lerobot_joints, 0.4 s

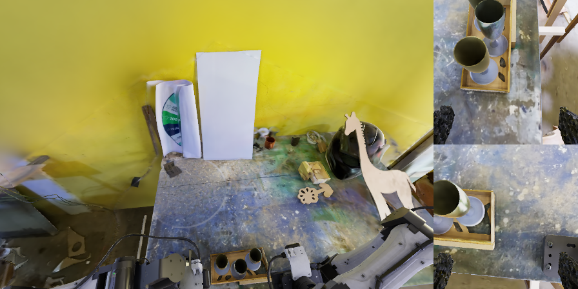R joints 116 72 52 -80 29 113, 9 -143 136, 50 5 -86, 9 -100 -1, 93. L joints -81 26 29 -54 4 5, 13 131 135, 2 -64 -77, -100 -2 -1, 93. Camera -59 71 810, 68 -5 -73, -9 -100 -2
{"right_j1.pos": 115.7, "right_j2.pos": 72.3, "right_j3.pos": 51.9, "right_j4.pos": -80.3, "right_j5.pos": 28.8, "right_j6.pos": 112.6, "right_grip.pos": 99, "left_j1.pos": -81.3, "left_j2.pos": 26.0, "left_j3.pos": 29.4, "left_j4.pos": -53.6, "left_j5.pos": 4.5, "left_j6.pos": 5.4, "left_grip.pos": 99}

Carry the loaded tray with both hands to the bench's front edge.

{"right_j1.pos": 115.7, "right_j2.pos": 72.3, "right_j3.pos": 52.3, "right_j4.pos": -81.0, "right_j5.pos": 28.1, "right_j6.pos": 112.6, "right_grip.pos": 100, "left_j1.pos": -80.8, "left_j2.pos": 25.7, "left_j3.pos": 29.6, "left_j4.pos": -54.3, "left_j5.pos": 5.4, "left_j6.pos": 6.2, "left_grip.pos": 100}
